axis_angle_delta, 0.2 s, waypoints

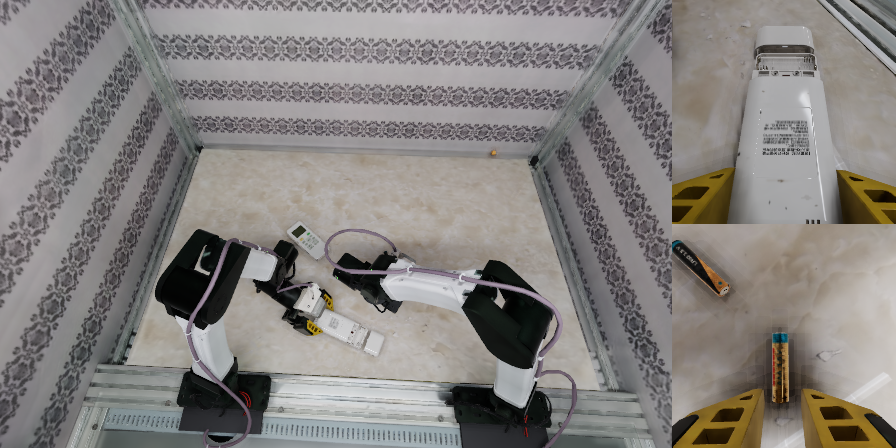R 254 -66 27, 39 -26 -88, -54 -84 1, 21. L 173 95 13, -33 -78 -53, -92 39 1, 53. Camera -88 45 872, 53 3 -85, 5 -100 -1

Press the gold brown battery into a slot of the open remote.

right position: 0.1 0.1 -1.0; rotation: 0.30 0.58 -0.76 0.1; gripper: 2.0
left position: 0.2 0.3 -0.4; rotation: 0.79 -0.05 0.61 1.6; gripper: 3.8
